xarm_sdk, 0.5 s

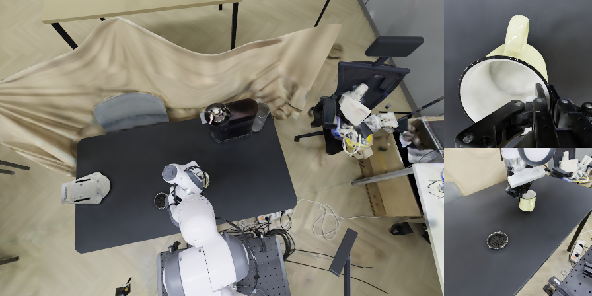R 532 56 92, 7 -17 -98, 32 94 -14, 9. Camera 312 -68 1258, 31 -5 -95, -15 -99 0
arm.set_servo_cartesian([532.1, 56.1, 92.1, -171.7, 6.8, 162.0])
arm.set_gripper_position(85)

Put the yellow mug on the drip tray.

arm.set_servo_cartesian([526.8, 55.9, 113.8, -170.9, 5.6, 161.0])
arm.set_gripper_position(0)
